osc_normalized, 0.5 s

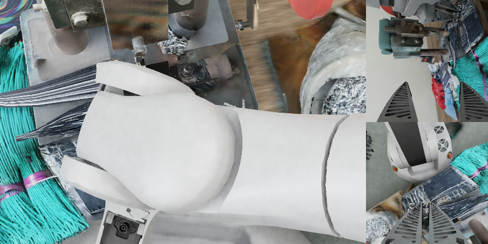R 486 22 74, 22 -5 -97, 24 97 0, 14. L 368 265 226, 94 0 -35, -35 1 -94, 119. Camera 301 -3 803, 30 2 -95, 10 -99 1

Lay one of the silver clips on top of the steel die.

[0.289, 0.131, 0.172, -0.004, -0.330, 0.584, 0.80, 0.000, 0.000, 0.000, 0.000, 0.000, 0.000, -0.98]
